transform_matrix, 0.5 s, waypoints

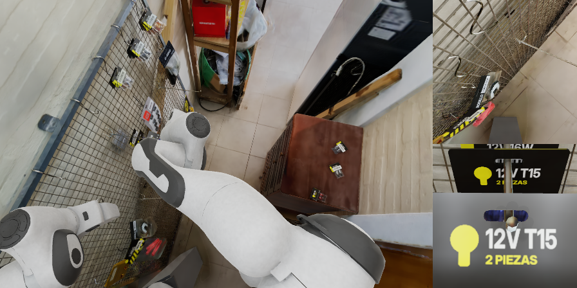R 487 -50 465, 33 43 -84, 78 -63 -1, 40. L 321 233 501, -2 0 -100, 1 -100 0, 78. Camera 169 -118 1219, 29 -13 -95, -44 -90 -2
right matrix: 0.528 0.780 0.334 0.487 0.653 -0.625 0.427 -0.050 0.542 -0.007 -0.840 0.465; gripper: 0.040
left matrix: 1.000 0.009 -0.016 0.321 0.009 -1.000 0.004 0.233 -0.016 -0.004 -1.000 0.501; gripper: 0.078

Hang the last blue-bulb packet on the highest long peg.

right matrix: 0.380 0.784 0.490 0.498 0.486 -0.620 0.616 -0.039 0.787 0.004 -0.617 0.444; gripper: 0.037
